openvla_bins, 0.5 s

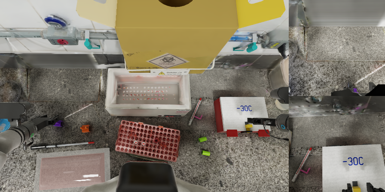R 429 94 693, 0 8 100, 100 0 0, 37. L -384 88 738, 0 -17 99, 100 0 0, 41. Camera 845, 0 -29 -96

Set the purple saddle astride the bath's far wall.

130 137 131 118 128 128 148 123 137 133 125 126 128 174
